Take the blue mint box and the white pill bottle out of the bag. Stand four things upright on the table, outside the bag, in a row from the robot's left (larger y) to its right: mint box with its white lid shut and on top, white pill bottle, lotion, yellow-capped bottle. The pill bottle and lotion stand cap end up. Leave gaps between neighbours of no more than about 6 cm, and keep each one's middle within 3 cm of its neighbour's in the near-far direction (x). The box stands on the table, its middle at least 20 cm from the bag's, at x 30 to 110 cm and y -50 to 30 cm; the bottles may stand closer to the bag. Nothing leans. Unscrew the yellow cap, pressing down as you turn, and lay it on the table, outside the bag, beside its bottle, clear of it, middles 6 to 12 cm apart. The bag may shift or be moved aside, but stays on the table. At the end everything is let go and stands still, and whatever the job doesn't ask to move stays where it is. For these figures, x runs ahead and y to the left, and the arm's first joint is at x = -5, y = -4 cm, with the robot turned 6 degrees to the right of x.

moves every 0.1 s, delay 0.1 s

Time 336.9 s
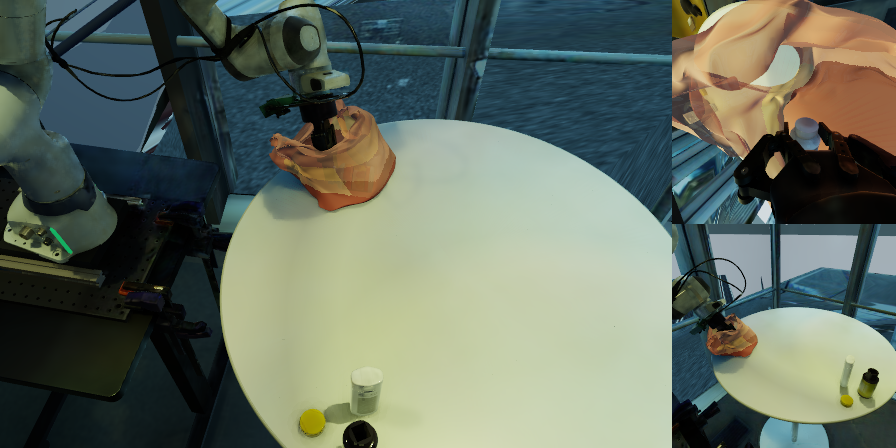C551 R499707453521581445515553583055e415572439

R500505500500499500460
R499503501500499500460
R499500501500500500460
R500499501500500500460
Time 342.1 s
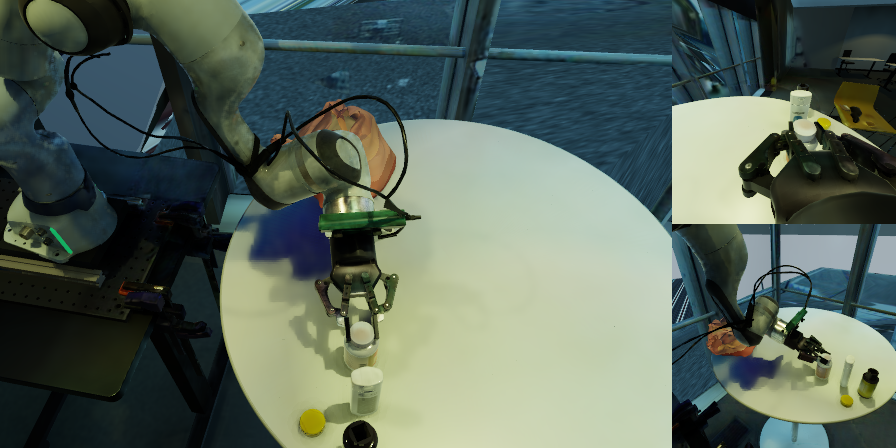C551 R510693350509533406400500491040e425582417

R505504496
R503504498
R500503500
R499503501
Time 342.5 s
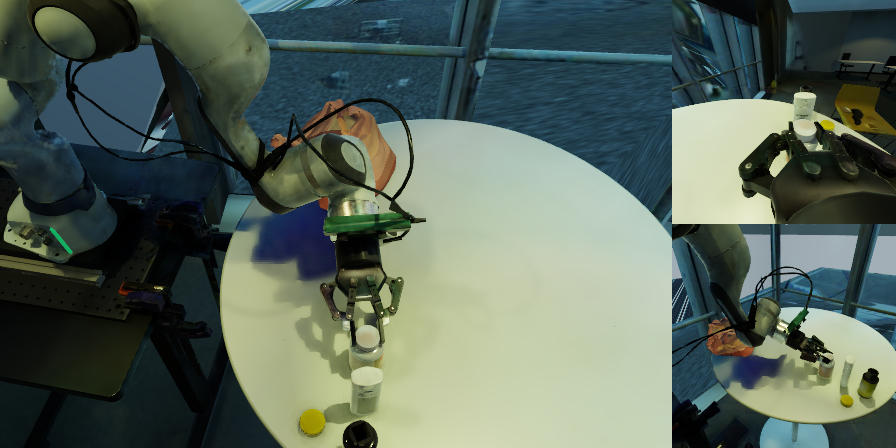C551 R512693349509530405400500491040e426583416

R498503502
R498503502
R498503502
R499503502
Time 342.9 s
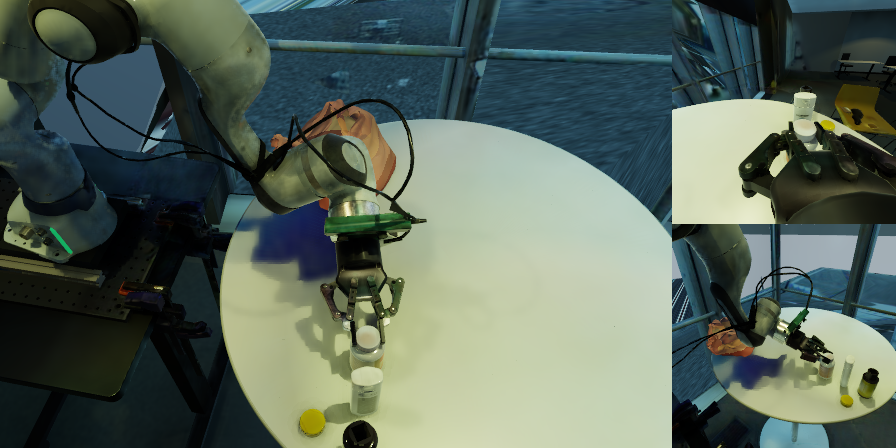C551 R512693348508530405400500491040e426584416

R498503502
R499503502
R498503502
R498503502501500501526
R498503502501500501526
R498503502501500501526
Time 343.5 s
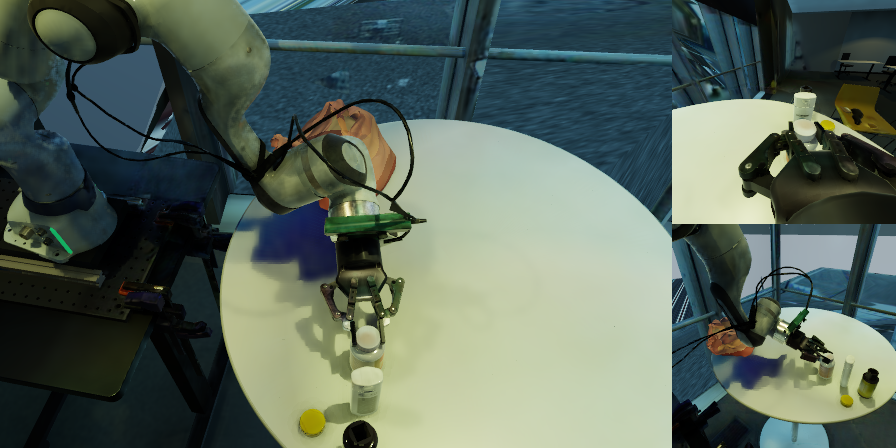C551 R512693349508530405400500491047e427584416

R498501501501500501519
R499497499500501500511
R500493498
R500492498
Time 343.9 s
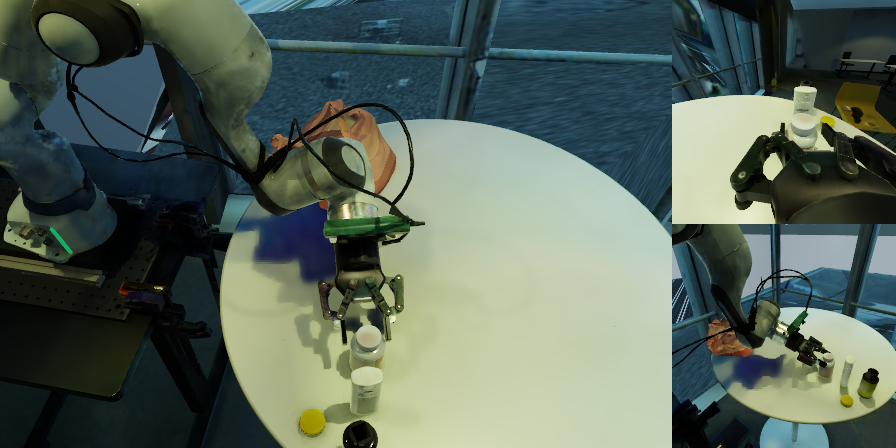C551 R512696350509532405400499491066e427584416

R500492498
R500492498
R500493498
R500496499
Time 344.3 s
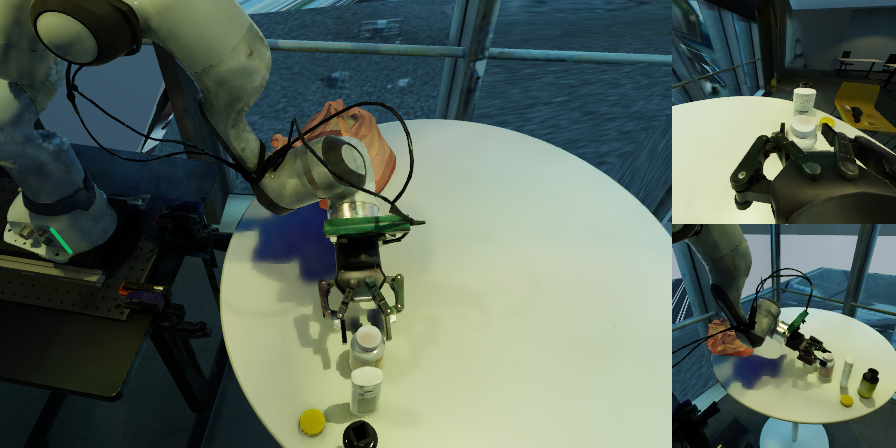C551 R512695349508532405400500491066e427584416

R500498499
hold
R498494510
R498488522
R496470537501500501490
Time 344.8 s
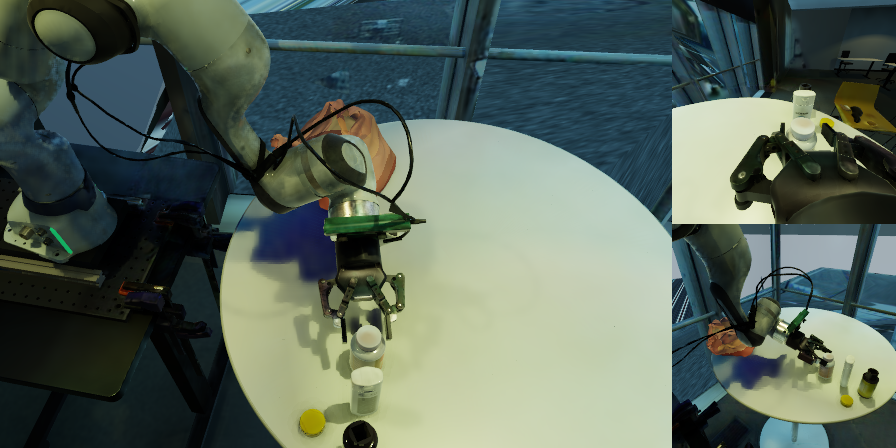C551 R512693350508532406400501492066e425582417

R494452549502501501490
R491436556513507501492
R487426558523513500500
R486433557535519497500
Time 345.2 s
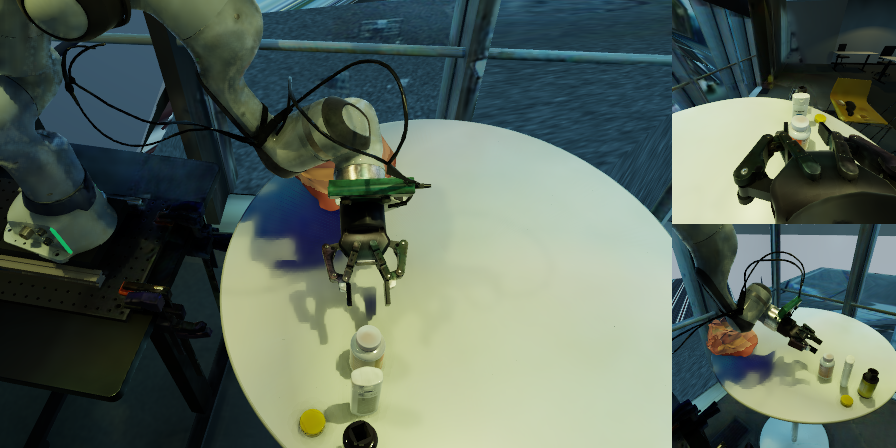C551 R512683363503539408400502498056e420577420

R488443555542522495500
R491462555545524491500
R495476555546525489500
R498487556545527486500
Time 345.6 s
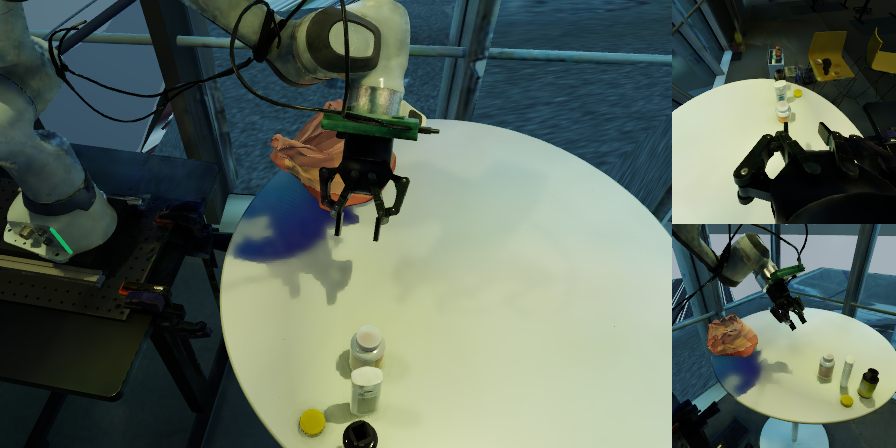C551 R507665382486574434403504525056e407566423

R500492558544528484500
R501493559542531483500
R500491560540533483500
R497491560537536483500
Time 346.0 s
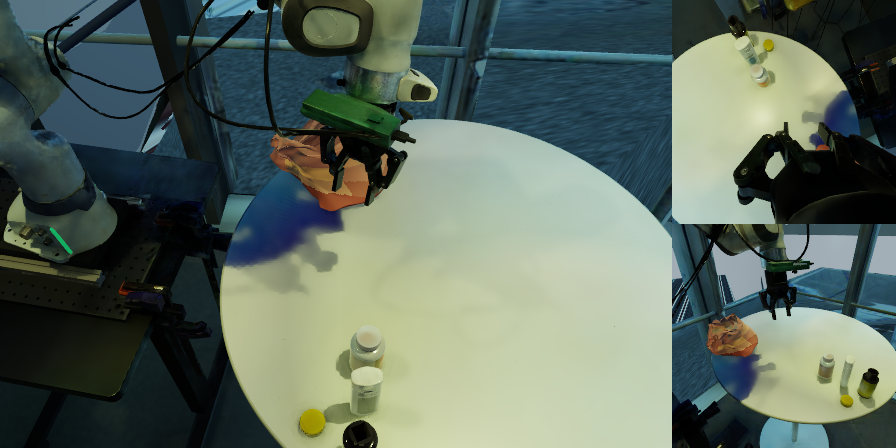C551 R507661401487597481417500556056e399563421

R493492560535539484500
R489493561533542487500
R486494560532543489500
R485495560532545492500
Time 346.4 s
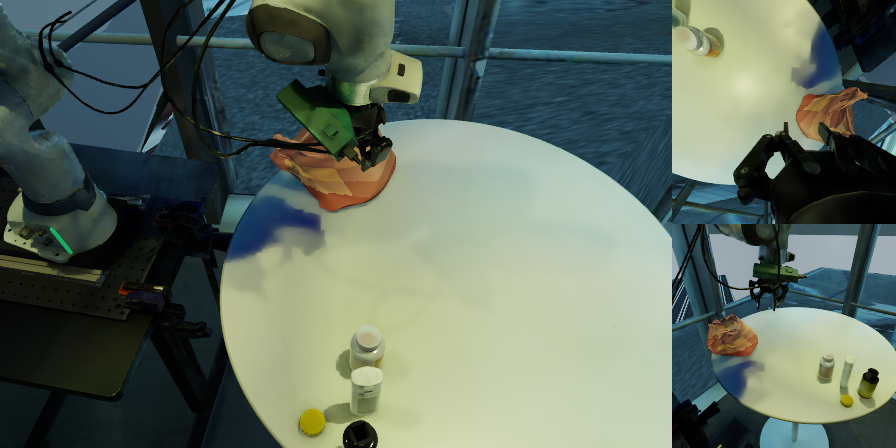C551 R508658420505597524444482581056e391559423

R483496558532545495500
R482497557532545498500
R482498556532545500500
R483500557533545502500
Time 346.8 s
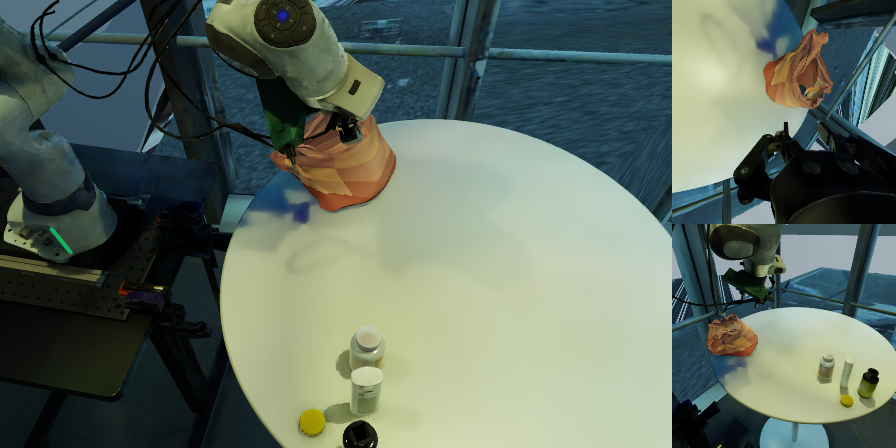C551 R507654440529581552480452585056e380556428

R482502558533544503500
R482510560532540504500
R482516559529536504500
R485516541519524504500
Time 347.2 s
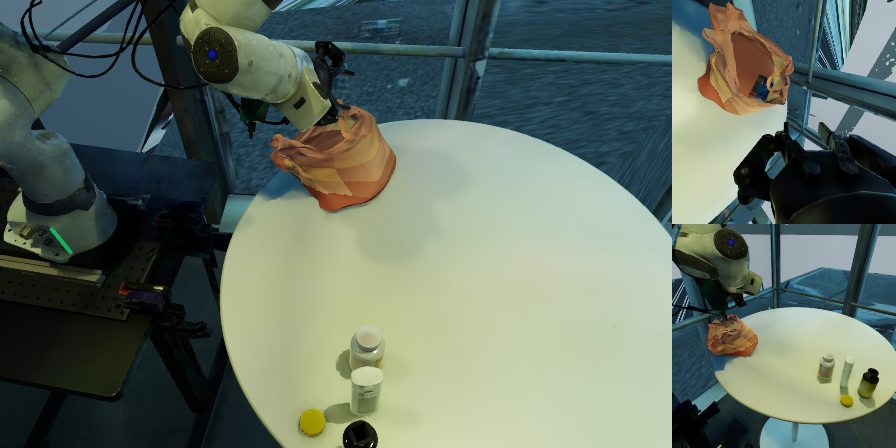C551 R506654459554558561515422561056e372555434

R490528532513517503500
R497538526510513502500
R503544520506509501500
R506550515502504502500
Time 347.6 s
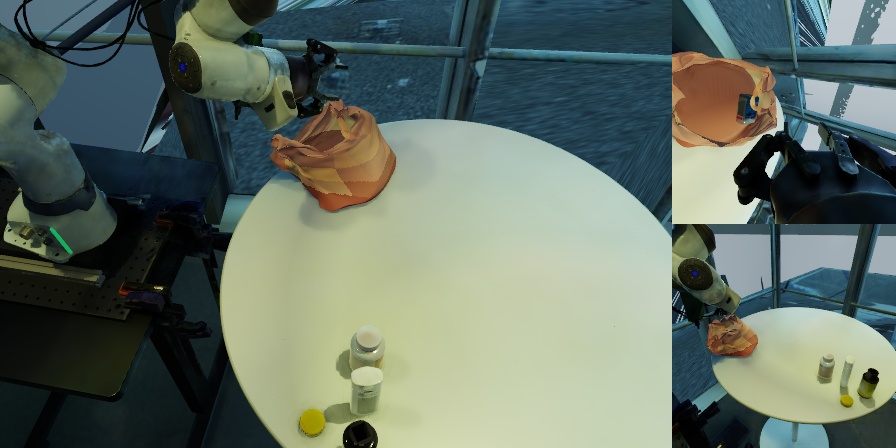C551 R503659470566548558527413542056e372555436

R507539508
R508525505
R509512503
R508505502
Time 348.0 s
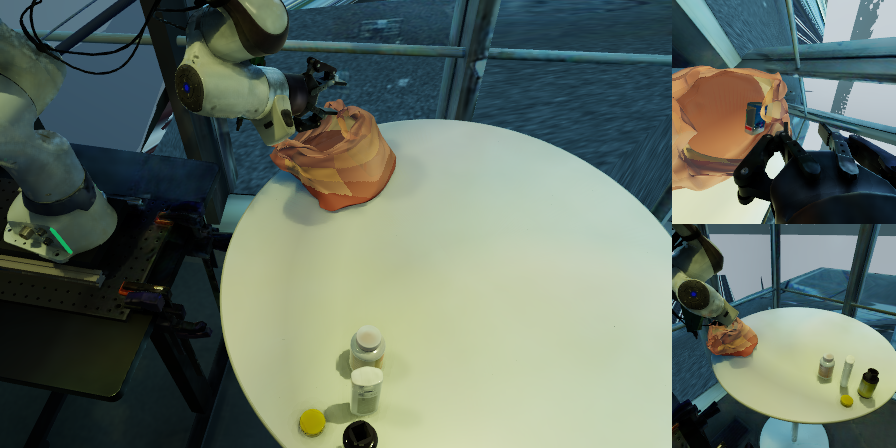C551 R503670473566548558529413539056e380556434

R506503501
R505504501
R504505501
R502505502
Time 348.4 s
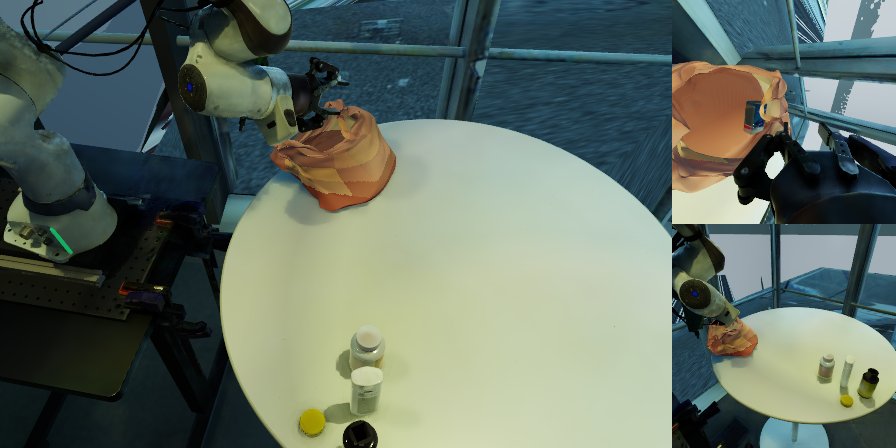C551 R504669473566548557529413540056e382557434

R501504502
R501502501
hold
hold
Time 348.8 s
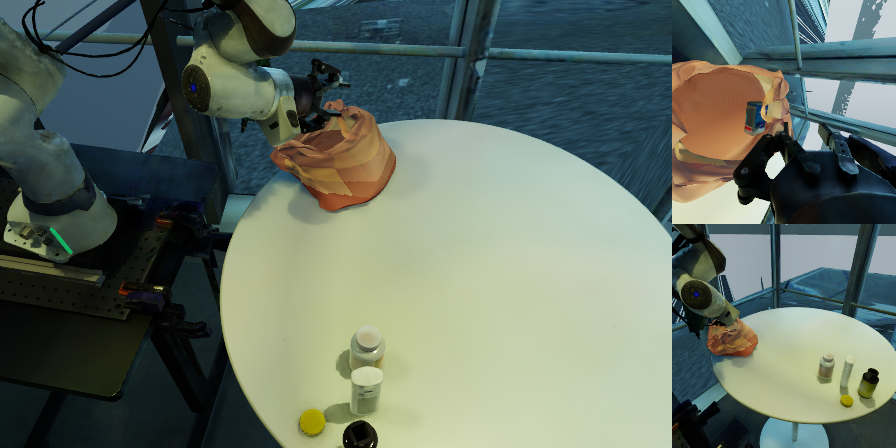C551 R504671473566549557529414541056e383557433

R499498499
R499498499
R499499499
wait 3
R499499500
R501509503500498500500
R503518506500496500500
R508530512500494500500
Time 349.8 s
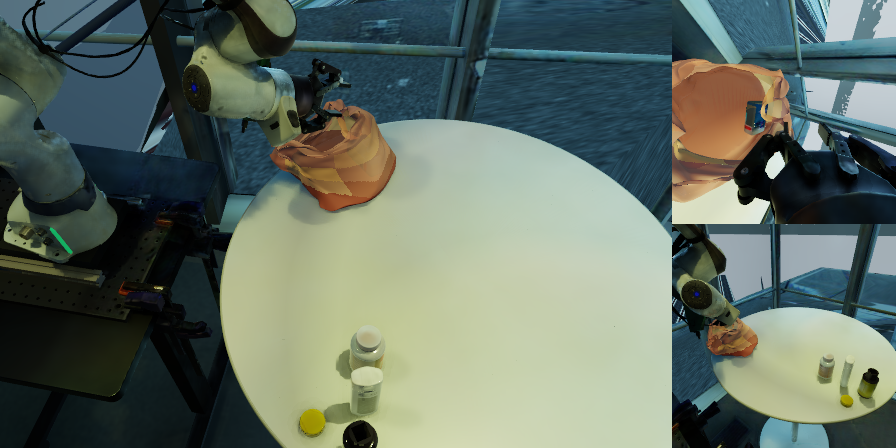C551 R504671473566549557529414541056e385557433

R514540517501492500500
R521538523502493500500
R526534525503495500500
R526526523502497500500
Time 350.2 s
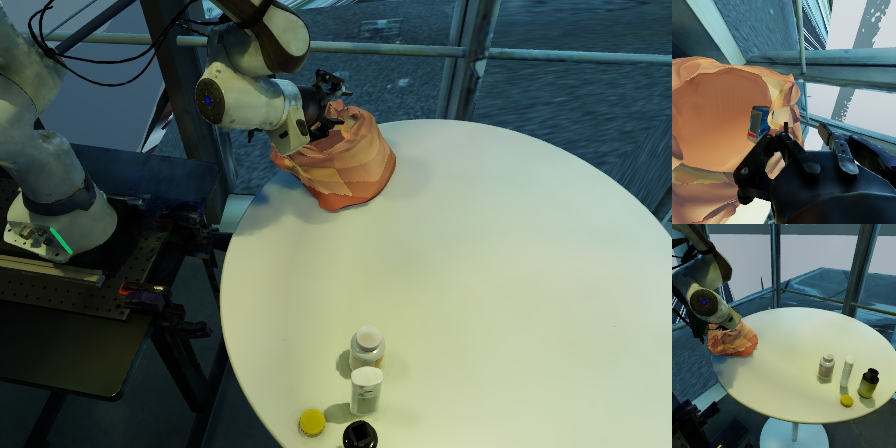C551 R506679477562550560527414544056e393560431

R522520521
R515513516501499500460
R509509510500500500460
R505506505500500500460
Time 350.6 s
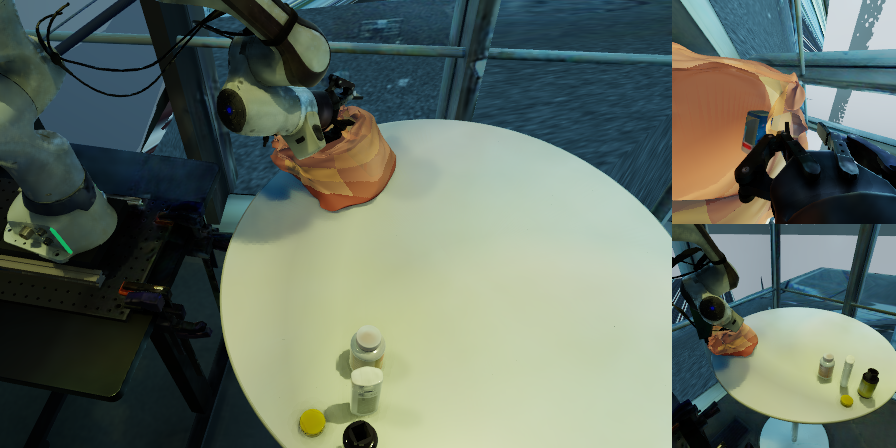C551 R512684482561548562525413543048e402563429

R503505503499500501460
R502505502499500501466
R502505502499500501476
R501505502500499501485
